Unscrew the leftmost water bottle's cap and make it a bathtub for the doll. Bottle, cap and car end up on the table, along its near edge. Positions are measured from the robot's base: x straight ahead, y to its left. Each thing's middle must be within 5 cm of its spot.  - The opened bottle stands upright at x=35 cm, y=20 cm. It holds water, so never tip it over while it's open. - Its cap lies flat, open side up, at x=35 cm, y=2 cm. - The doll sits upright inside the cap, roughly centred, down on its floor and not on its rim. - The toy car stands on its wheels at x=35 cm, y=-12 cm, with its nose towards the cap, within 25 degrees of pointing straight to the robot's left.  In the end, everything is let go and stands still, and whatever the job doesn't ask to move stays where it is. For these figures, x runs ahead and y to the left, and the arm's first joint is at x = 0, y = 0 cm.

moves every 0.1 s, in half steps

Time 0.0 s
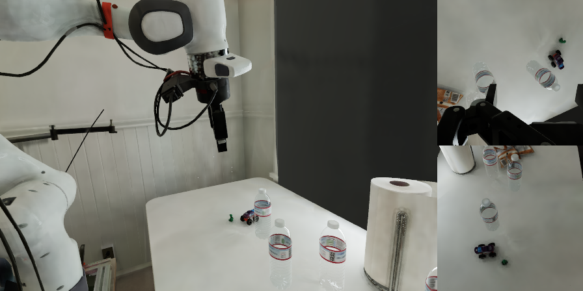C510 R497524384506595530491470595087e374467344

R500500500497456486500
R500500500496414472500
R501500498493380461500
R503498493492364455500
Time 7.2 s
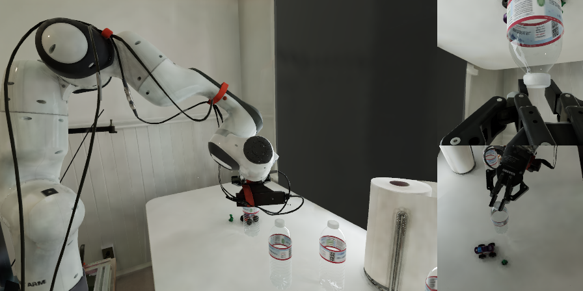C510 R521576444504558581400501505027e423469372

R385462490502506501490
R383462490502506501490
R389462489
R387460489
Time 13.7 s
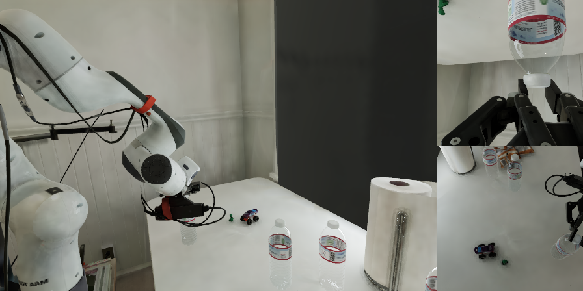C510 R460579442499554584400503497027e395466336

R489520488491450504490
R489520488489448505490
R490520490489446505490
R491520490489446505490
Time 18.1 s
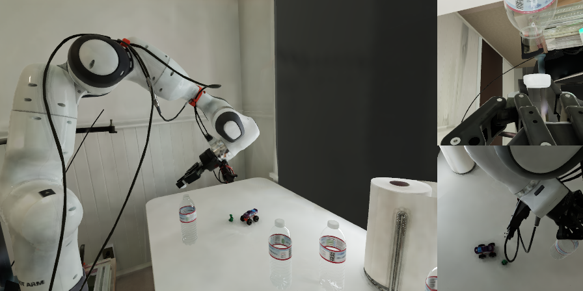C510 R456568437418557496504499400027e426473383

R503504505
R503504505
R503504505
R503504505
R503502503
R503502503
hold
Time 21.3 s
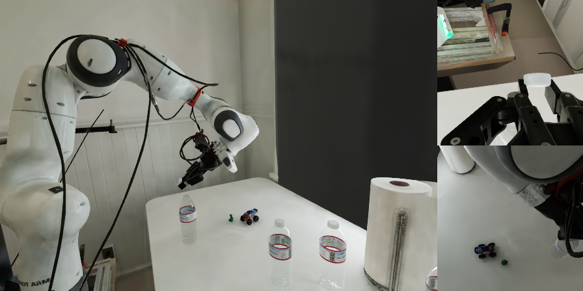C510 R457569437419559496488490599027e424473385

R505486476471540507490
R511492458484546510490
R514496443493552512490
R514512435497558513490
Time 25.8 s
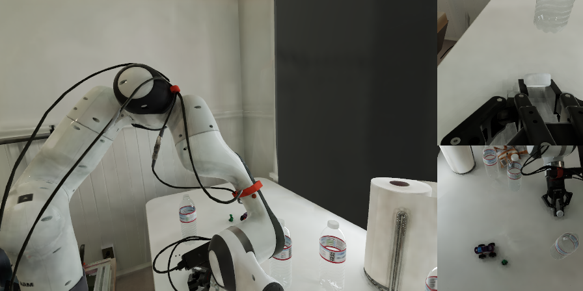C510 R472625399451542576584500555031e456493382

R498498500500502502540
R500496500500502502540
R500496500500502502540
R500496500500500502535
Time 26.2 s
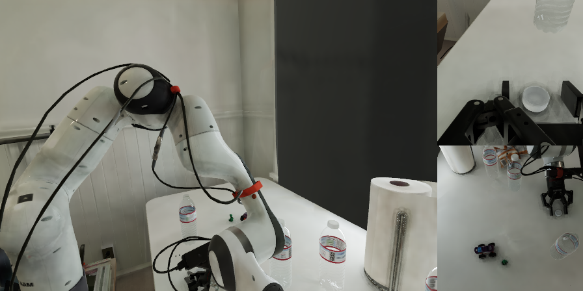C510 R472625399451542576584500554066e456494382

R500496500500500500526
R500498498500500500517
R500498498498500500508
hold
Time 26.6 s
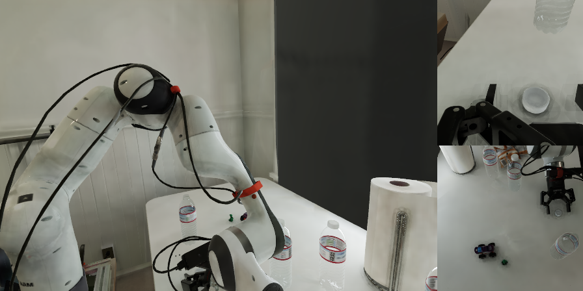C510 R472625399451542576584500554087e456494382

hold
hold
hold
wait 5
R499484502
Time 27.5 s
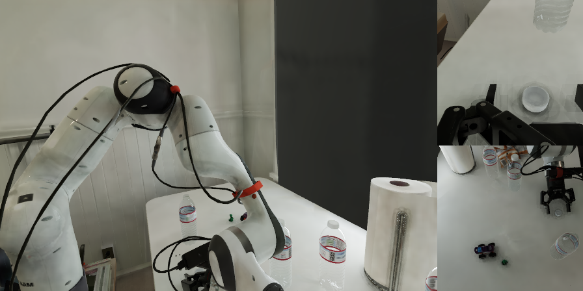C510 R472625399451542576584500554087e455493382

R498470500
R503446514495500497500
R506422525492498494500
R514426550483496488500
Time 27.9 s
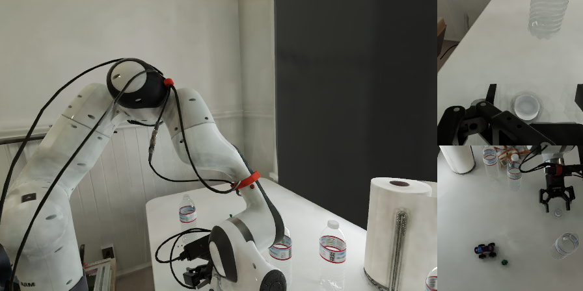C510 R475620401451545575584501554087e451489383

R518440570475494481500
R516460570473494480500
R513474575470492478500
R517486572468492479500
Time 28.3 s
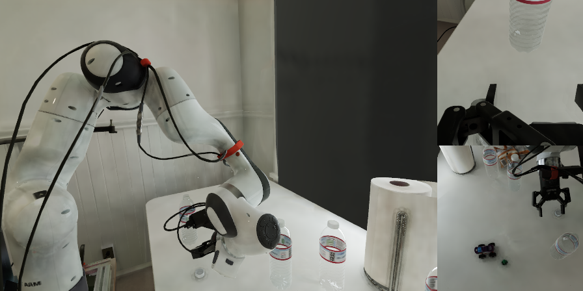C510 R479614413454558567583500556087e439479383

R516494560471494480500
R520496561470494478500
R525498564468494477500
R523498556470494478500
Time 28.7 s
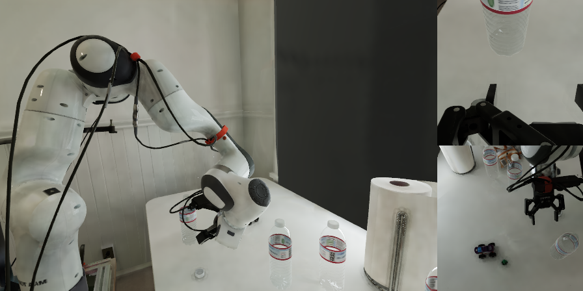C510 R483613424459572556581501558087e431475385

R526496566470492478500
R533496570470492476500
R533496564472492478500
R537498570472492476500
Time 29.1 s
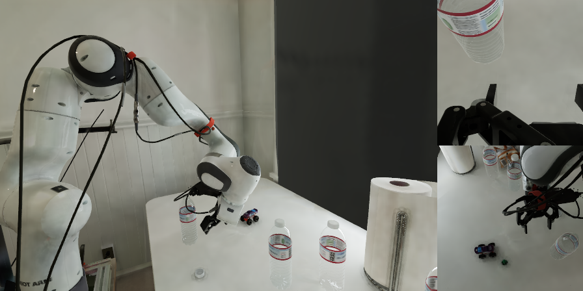C510 R487612435466583545580501560087e426474387

R539498573469492474500
R537500563472494476500
R541502569470492476500
R543508572469492474500
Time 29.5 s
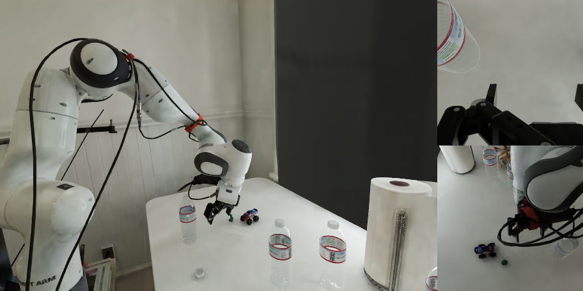C510 R490610445474591533578500562087e422474391

R544512564470492476500e498526552
R547516571469492474500e498534562
R550518575467492473500
R548516567469492474500
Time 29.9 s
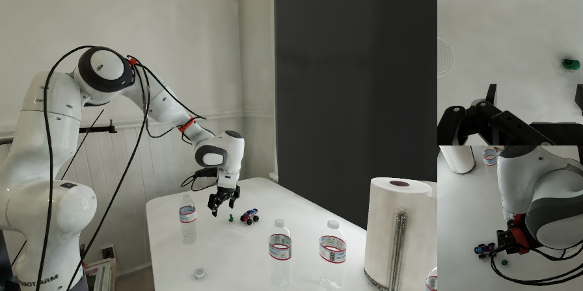C510 R495609456484597519577500564087e420477397

R548526573469492474500
R549532569472492476500
R549536562474492475500
R542534542479492480500
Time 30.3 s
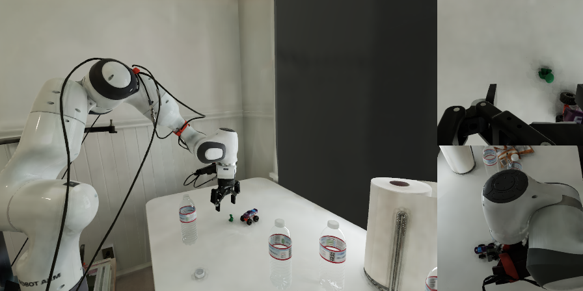C510 R498611466493599508575500566087e418482406

R537540526484494485500
R532544515487494489500
R529544510490496490500
R527540508492494492500
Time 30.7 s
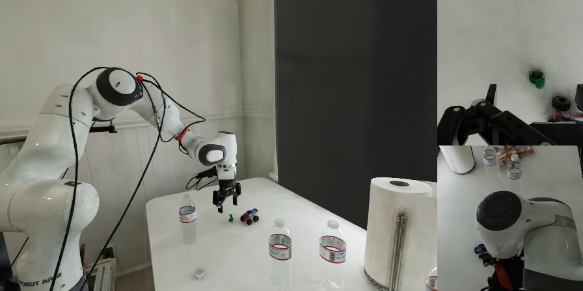C510 R501615469497600503575501566087e418487411

R521536510492494492500
R516528509494494493500
R514528507495496495500
R512528506497496497500
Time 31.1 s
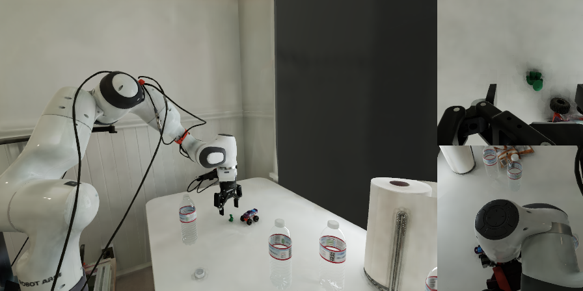C510 R502618469498600501575501567087e418490414

R512532506497496497500
R510532506
R508528506
R508524508
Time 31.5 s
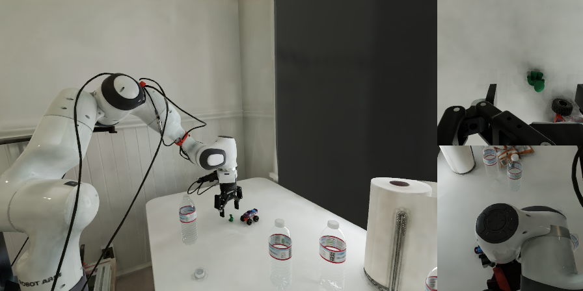C510 R502620469499600500575501567087e418491415

R508520508
R506518509
R506516509
R506516509
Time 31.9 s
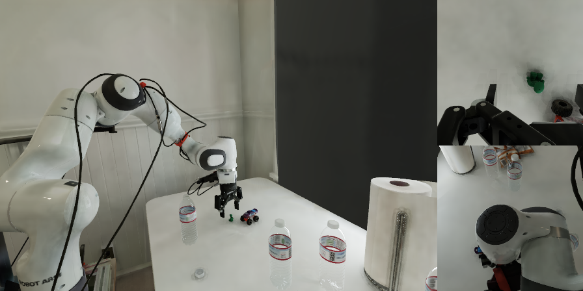C510 R502620469499600500574501567087e418491415

R506516507
R507512504
R505506503
hold
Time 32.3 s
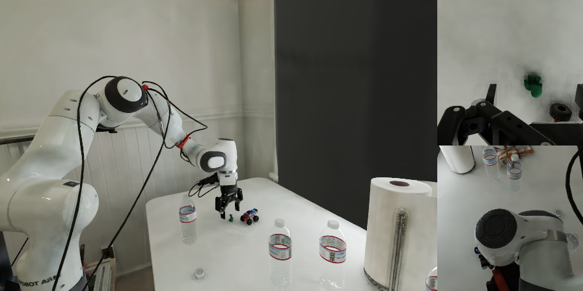C510 R503622470500600499574500567087e419493416

hold
R498496500
R498498499
R497498497
R497498497
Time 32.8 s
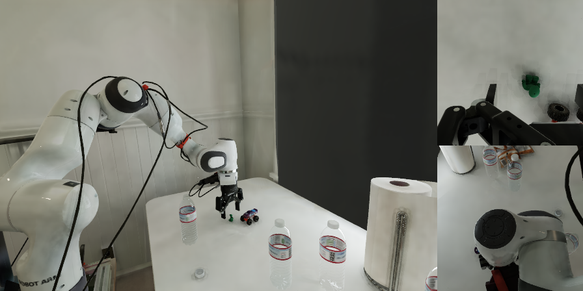C510 R504622470500600500574500568087e419493416

R497498497
R497498497
R497498497
R497498497
R497498497
R496498499
R496498499
R496498499
R496498499
R496498499
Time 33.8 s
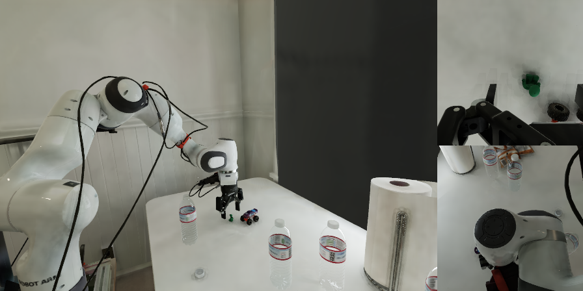C510 R504622470500600500573500568087e419493416

R496500499500500500460
R498500500500500500460
R498500500500500500460
R499500502500500500460
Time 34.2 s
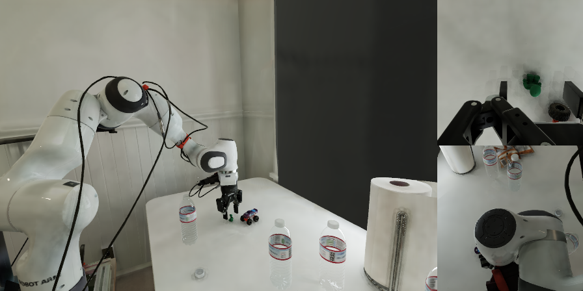C510 R504622470500600500573500568061e419493416

R499500502500500500460
R499500502500500500460
R499500502500500500460
R499500502500500500463
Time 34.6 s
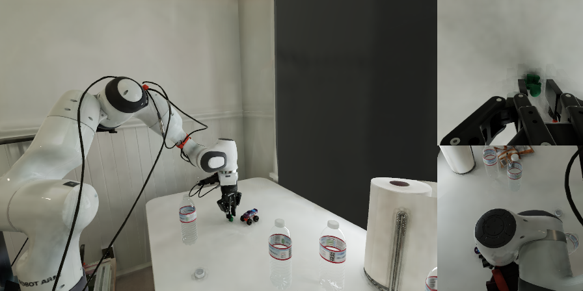C510 R504622470500600500573500568023e419493416

R499500502500500500472
R499500502500500500481
R500500500500500500485
R500500500500500500485
R500500500500500500485
hold
R500480498
R500460498
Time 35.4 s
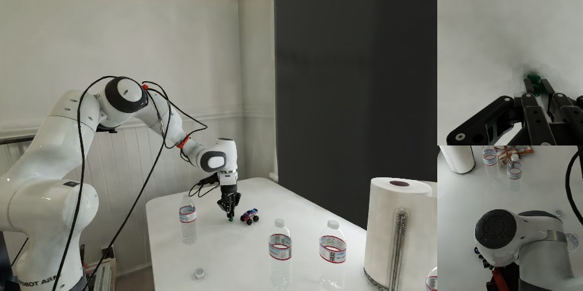C510 R503622471500600500573500568015e419492416

R494436473
R487420443
R480428414
R472444398
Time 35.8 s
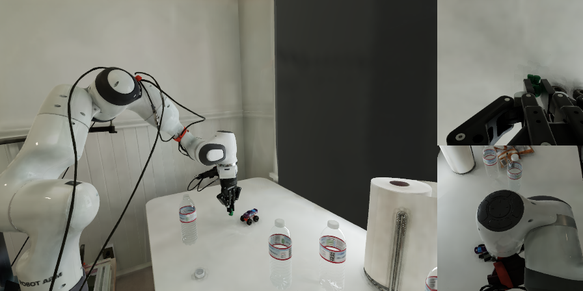C510 R503613465501600501574499568015e417486410

R467460393
R467470393
R469474394
R473476400
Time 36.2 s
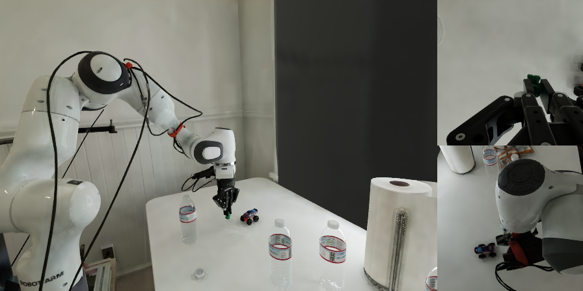C510 R499609450499600499574502567015e415478400

R471478400
R469480402
R469482411
R475484436
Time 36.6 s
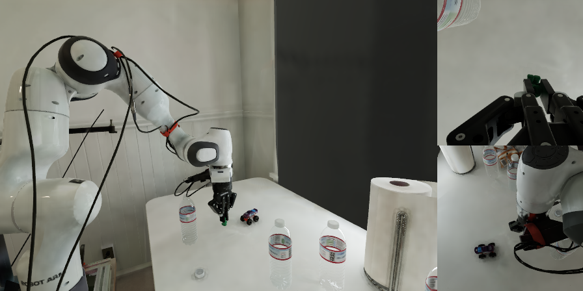C510 R495607436498600498573502568015e414471390

R478486448
R482488457
R487492462501504496490
R490492465501504496490
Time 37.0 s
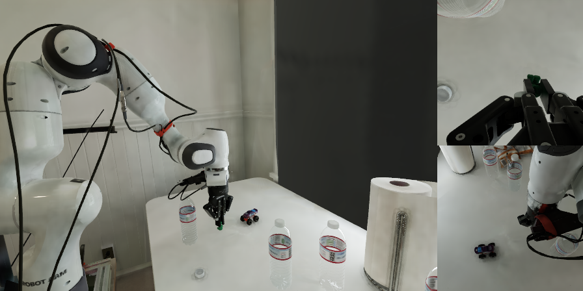C510 R491607429497600499572502569015e414468381

R496492472501504496490
R499492478501504494490
R502492481503504493490
R502492481501504494490
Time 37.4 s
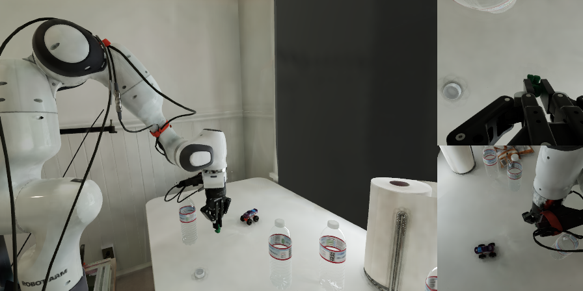C510 R489607426497600499572502569014e414467376

R504492481501504494490
R504492483501504494490
R508492490501504494490
R511492495501504496490
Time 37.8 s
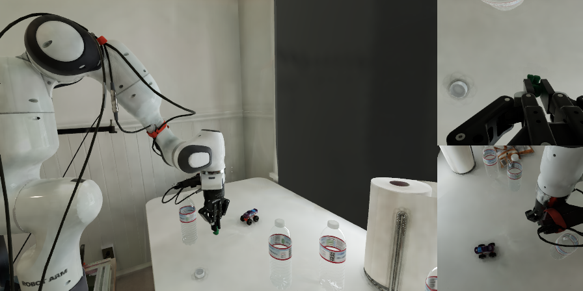C510 R488607423497600500572502569014e414466372

R514492499501504494490
R516492498501504494490
R516494498501504494490
R516494498499504494490
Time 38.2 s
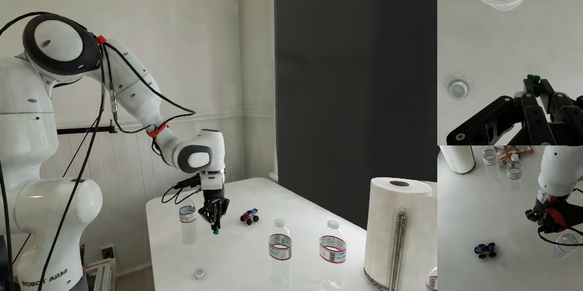C510 R488606423498600500572501569014e415466371

R514494499499504494490
R510496500
R506496501
hold
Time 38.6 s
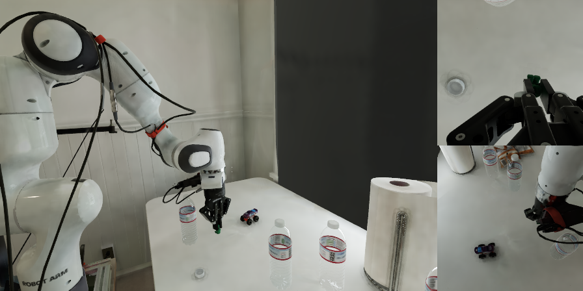C510 R489606423500600500573500568014e415466371

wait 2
R500502498e500500500
R494506493e501500498
R490512484500500502490e503500493
R482518475501500504490e503498487
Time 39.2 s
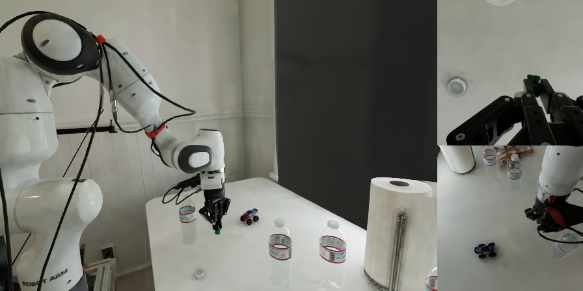C510 R489606422500600499574500568014e415466371

R477524464503500505490e504498481
R472526459505500505490e504496474
R467526454505498505490e501496469
R464524451505496503490e496494464
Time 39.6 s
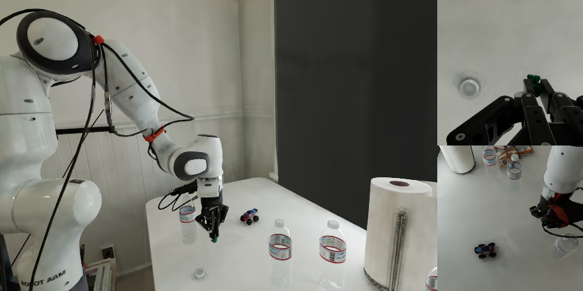C510 R486610416498600500575502566014e415465368

R462522449505494503490e490494465
R463518445506494501490e484492467
R464516443504494499490e477492470
R465514438502494500490e474492475
